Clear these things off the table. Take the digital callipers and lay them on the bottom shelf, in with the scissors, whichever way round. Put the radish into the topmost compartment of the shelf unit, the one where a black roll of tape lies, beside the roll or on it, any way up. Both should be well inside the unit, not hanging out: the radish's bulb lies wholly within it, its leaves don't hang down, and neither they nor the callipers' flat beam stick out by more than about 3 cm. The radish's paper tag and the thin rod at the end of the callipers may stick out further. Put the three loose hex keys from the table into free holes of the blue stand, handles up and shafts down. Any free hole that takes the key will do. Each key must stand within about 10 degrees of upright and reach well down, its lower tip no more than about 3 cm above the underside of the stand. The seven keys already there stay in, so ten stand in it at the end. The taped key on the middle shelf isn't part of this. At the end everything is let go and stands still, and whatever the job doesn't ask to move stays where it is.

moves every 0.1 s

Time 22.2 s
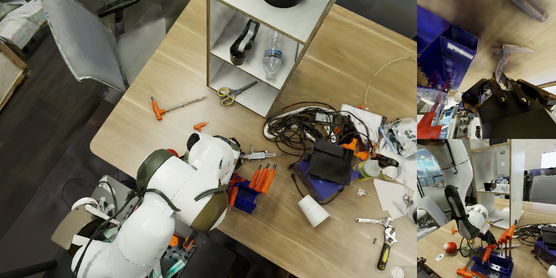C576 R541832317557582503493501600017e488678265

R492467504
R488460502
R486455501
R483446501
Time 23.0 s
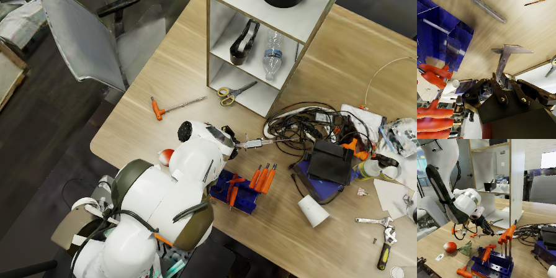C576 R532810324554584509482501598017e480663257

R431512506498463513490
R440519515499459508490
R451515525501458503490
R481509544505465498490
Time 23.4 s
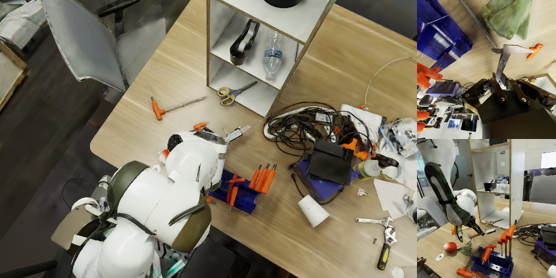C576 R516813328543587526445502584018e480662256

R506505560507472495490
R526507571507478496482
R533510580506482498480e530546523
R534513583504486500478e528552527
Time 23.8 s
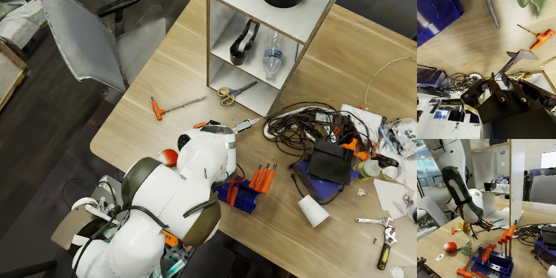C576 R527813340545582536435503576023e485669259

R533516583502487502477
R529516581502488503476
R526515581502487503475
R529511581503488500474
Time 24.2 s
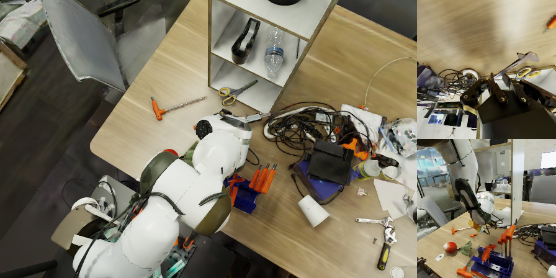C576 R538818353541584535434501575027e491680265

R533508581503488498473
R533506578504489497472
R530506573504489497490
R527507565505490498476
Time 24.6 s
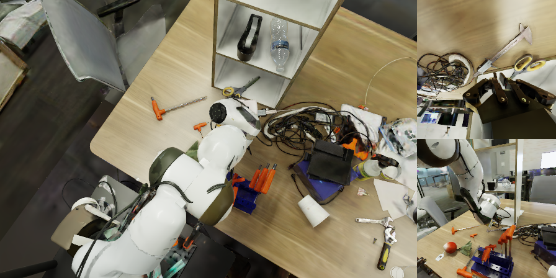C576 R548818370541583538430502571006e494692269

R523514550503494500489
R520519536502496501500
R500500500500500500500
R500500500
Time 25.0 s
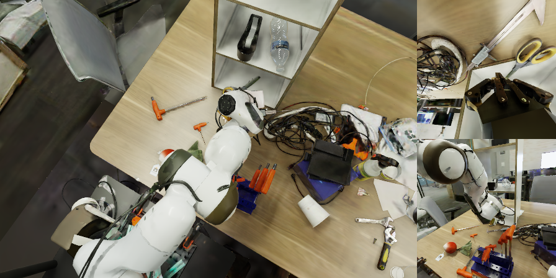C576 R553820379539583540427501569000e497701270

R496497498
R496497499
R495499498
R494501498
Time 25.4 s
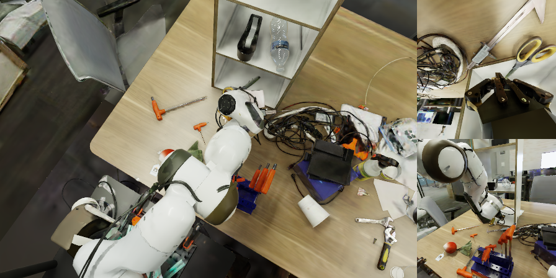C576 R554819379540582541427501569000e497700270

R494501498
R494501498
R494501496500507500538
R495501495500515500538
R493499489500525499535
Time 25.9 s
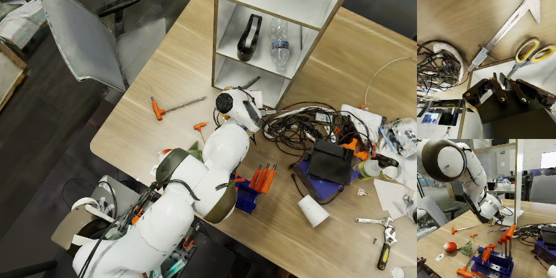C576 R553820378542583537434500575016e495699271

R491497484501532498526
R485494474502536495517
R479493465503537494508
R477495460503535493500
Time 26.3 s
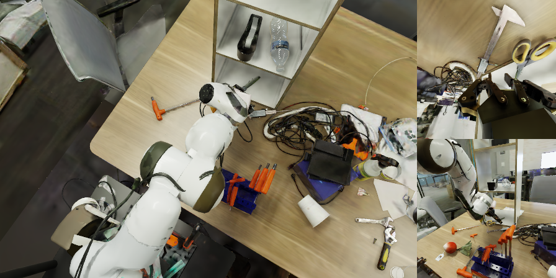C576 R548820373555581521464501593038e486695276

R478497459503531493500
R485507467502522494500
R491516476501514496500
R498515485501507498500
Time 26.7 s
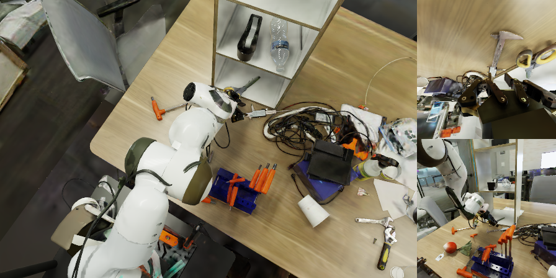C576 R543822364563577508485501599038e479691278

R501511492501504500500
R503507498
R502506501e496505504
R501506501e496505504
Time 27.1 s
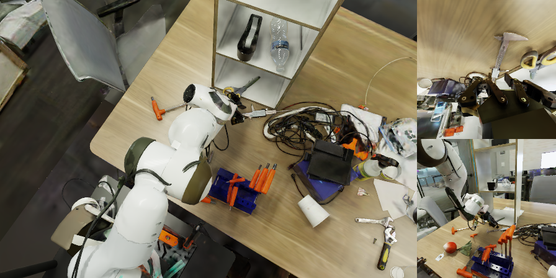C576 R544823362564577507488502599038e479691279

R500506502
R498506504
R497506504
R499504504
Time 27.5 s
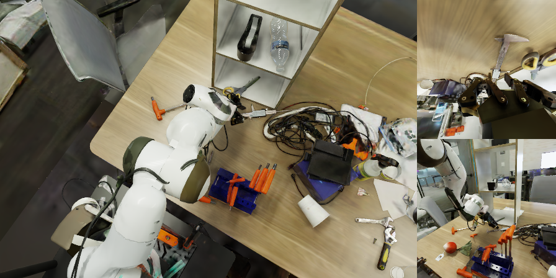C576 R543824362564577506488501599038e478691279

R501503504
R502501504
R501500503
R500500502
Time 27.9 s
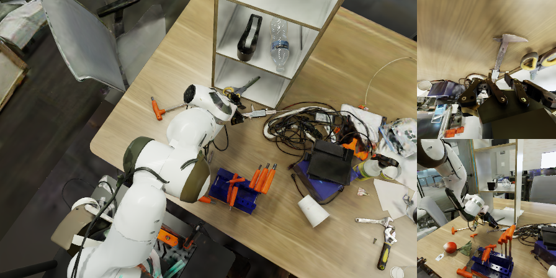C576 R543824363563577507488500599038e478692280

hold
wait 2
R503506501
R506512502
R507517503
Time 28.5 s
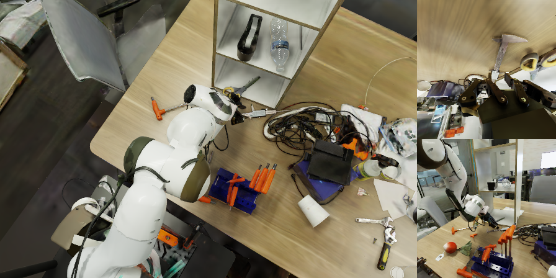C576 R544825363564577507488500599038e478694280

R506521502
R505520502
R504519502
R503514502
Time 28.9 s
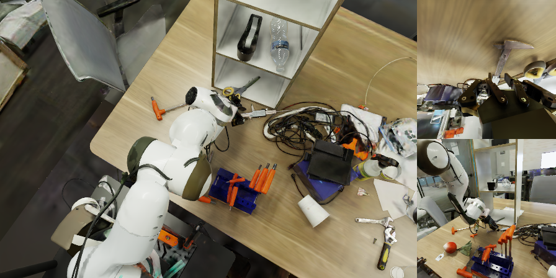C576 R544831363563577507488501599038e479698281

R503511502
R503506502
R503503501
R503501501501500499462
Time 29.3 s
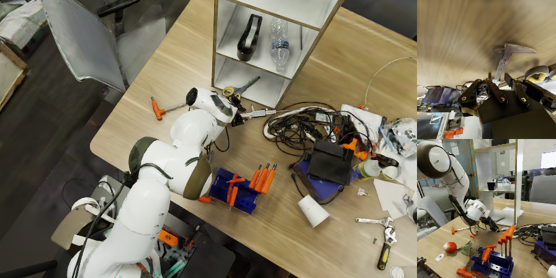C576 R545834363563577507488501599036e479701282

R502500500501500499462
R502499500501500499465
R502499500501500499475
R501499500501500499483
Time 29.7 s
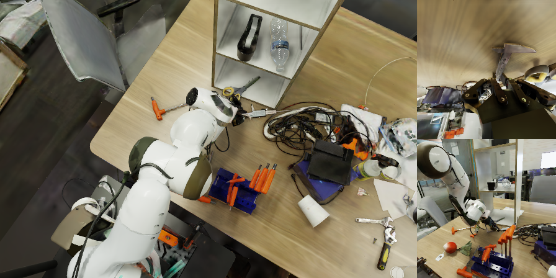C576 R545834364563577507488501599016e479701282

R501499500501499499483
R501499500500499499483
hold
hold
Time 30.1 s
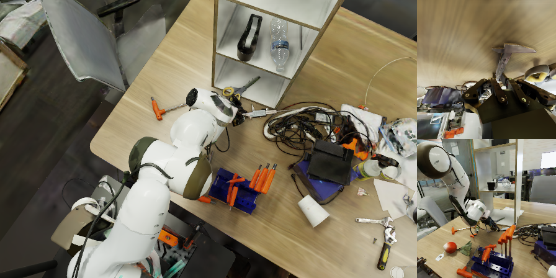C576 R545834364564577508488500599016e479701282

hold
R499495497
R498490495
R496486493
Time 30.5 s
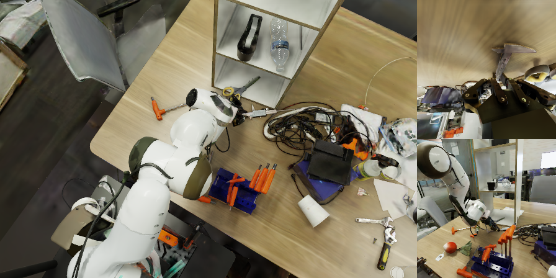C576 R545833364564576508487500599016e479701282

R495481491
R493477489
R493473488
R491472487
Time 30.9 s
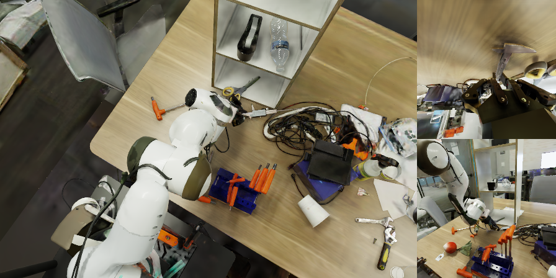C576 R544830363564576508487500599016e479698281

R491472486
R488472485
R486473484
R481471483
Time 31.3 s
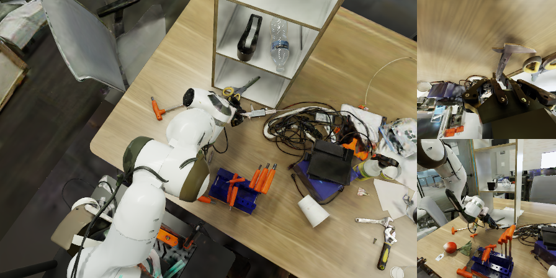C576 R542826361564576508487500599016e477692280

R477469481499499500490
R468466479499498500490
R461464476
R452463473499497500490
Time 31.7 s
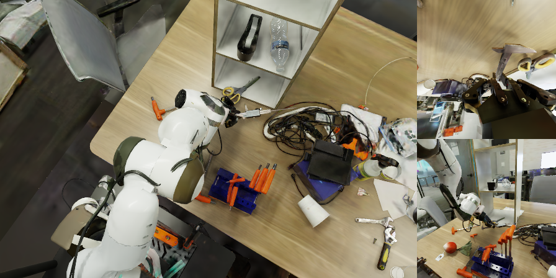C576 R534820358564576510485500599016e473684278

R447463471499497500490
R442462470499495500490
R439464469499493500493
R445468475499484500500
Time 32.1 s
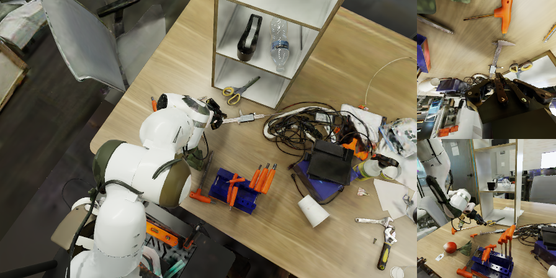C576 R519812354563576515478499597000e467673274

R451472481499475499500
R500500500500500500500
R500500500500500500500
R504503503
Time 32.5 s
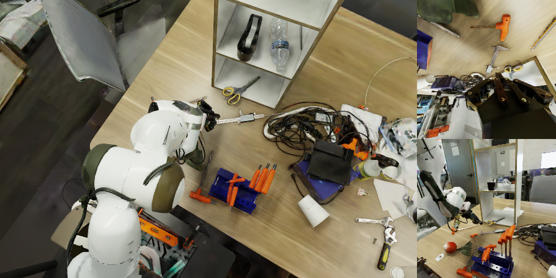C576 R513809353562576521469498595000e464669271

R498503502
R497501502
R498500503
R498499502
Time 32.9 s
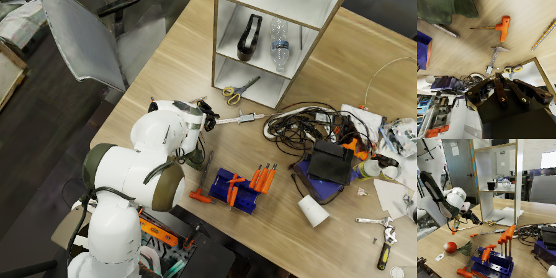C576 R513810353562576521469498595000e464669271

R499500502
hold
hold
hold
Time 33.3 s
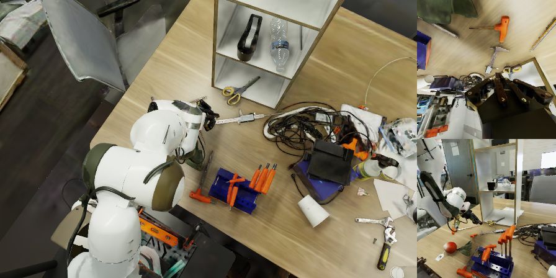C576 R513810354561576522468499595000e464669272

hold
hold
hold
R501500499
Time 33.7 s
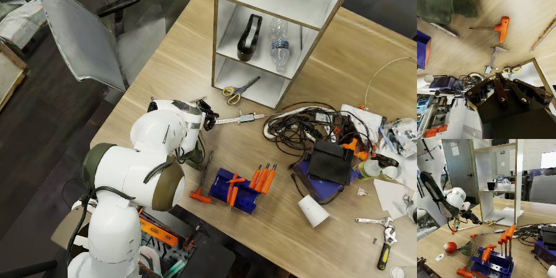C576 R512810354562576522468499595000e464669272

R501500499
R509503501500503500540
R516506503499505500540
R525511505499506501537
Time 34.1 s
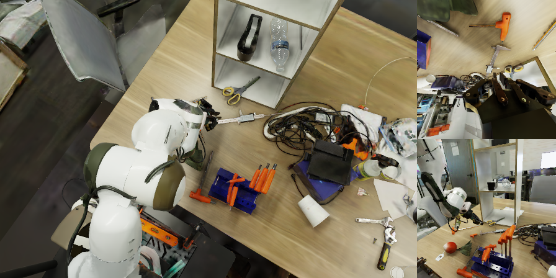C576 R515810354562576519471500596016e465671272

R531516508499507501528
R533520510499508501519
R534523511499508501510
R530528511499507500500
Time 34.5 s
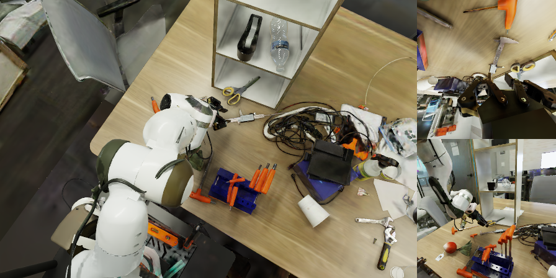C576 R525815355563577513479501598040e469676275

R527531512500506500500
R518535510500504500500
R511536508
R505534507
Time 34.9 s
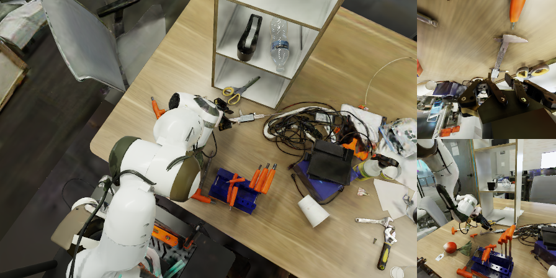C576 R530825357563577509483502598040e472685279

R502531506
R502525506
R502521506
R502516506
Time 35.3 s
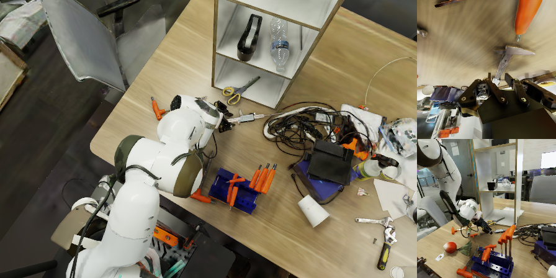C576 R530833357563577508482504598040e473692281

R501512505503501499500
R501507505503501499500
R501505504503501499500
R500505502
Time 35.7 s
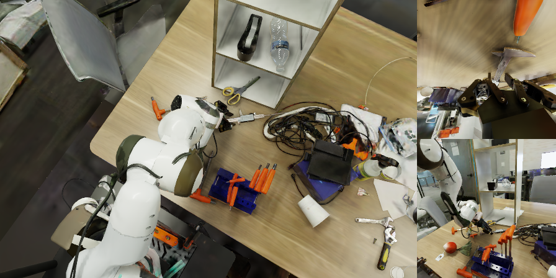C576 R531834358563577509483503598040e473693282

R500505501
R499505501502501500460
R499505501502501500460
R499505500502500500463
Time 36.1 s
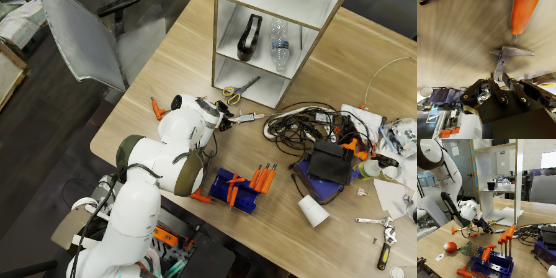C576 R531834358563577509483502599022e473694282

R499506499502500500473
R499506498501500500482
R498506498500500500483
R498506498500499500483
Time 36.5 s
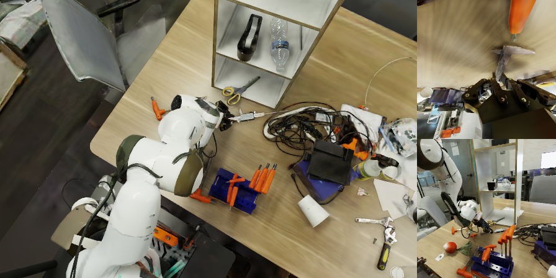C576 R531834359564577509484501599017e473694282

R498506498500499500483
R498506498
R498506498
R498506497
R498506497
R498506497
R498506497
R498502497
R497498498
R497493498
R496487498
R495483498
R495479498499499500490
R495479498
R495479498
R496480497
R496480496
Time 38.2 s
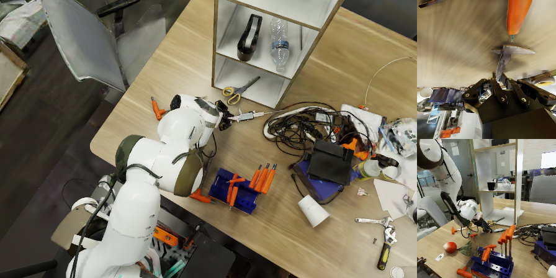C576 R530832359563577510483501599017e473693282

R497482497
R498485497
R500491498
R501497498
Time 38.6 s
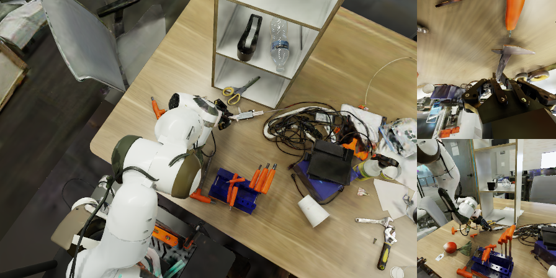C576 R529828358563577510483502598017e472689281

R502501499
R502503500
R502503502
R502503502
R502503503
R502503503
R502503503
R501503503
R502503503
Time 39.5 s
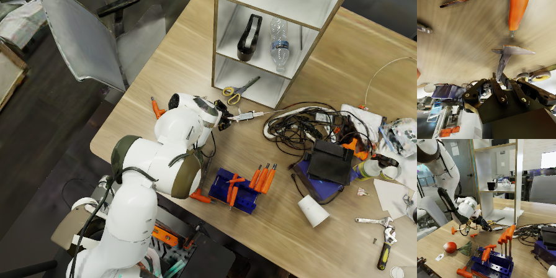C576 R529828357563577509483502598017e472688280

R502502503
R502501503
R501500503
hold
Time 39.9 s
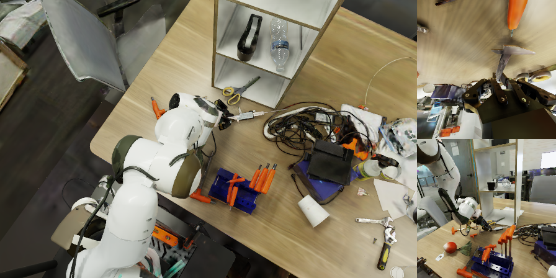C576 R530828358563577509483502599017e472689281

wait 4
R497497496
R494494493
R491490490
R488487487
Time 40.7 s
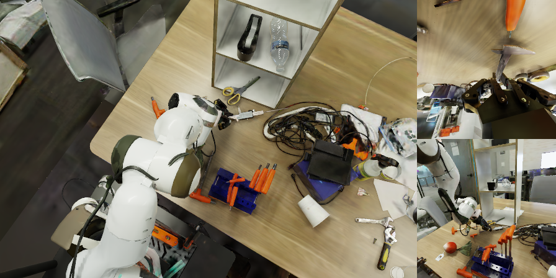C576 R529828358564577510482502598017e472689281

R486483483
R485479481
R482476478
R480474476
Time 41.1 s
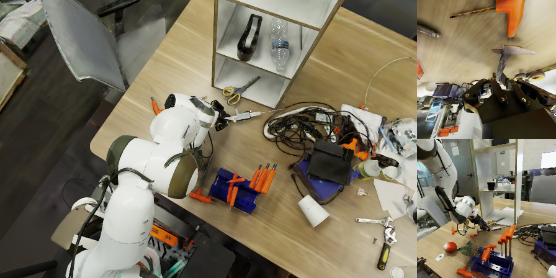C576 R525826356563577509481503598017e470685280

R472472472501500499490
R465470470
R457470470502498499490
R453471471503496499490
